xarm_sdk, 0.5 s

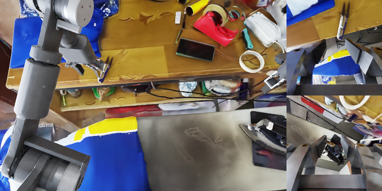R 538 -342 81, -8 -5 -100, 41 -91 1, 39. L 619 252 77, 3 -2 -100, -19 -98 2, 50. Camera 311 96 685, 34 -3 -94, -5 -100 1
right.set_servo_cartesian([537.8, -341.5, 80.7, 179.4, 5.5, 23.8])
right.set_gripper_position(441)
left.set_servo_cartesian([618.9, 252.3, 76.5, 179.1, -2.1, -11.0])
left.set_gripper_position(563)

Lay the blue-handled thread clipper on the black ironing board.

right.set_servo_cartesian([658.8, -332.7, 81.2, 179.9, -2.0, 3.7])
right.set_gripper_position(468)
left.set_servo_cartesian([661.4, 224.5, 78.3, 179.9, -3.8, -22.3])
left.set_gripper_position(579)
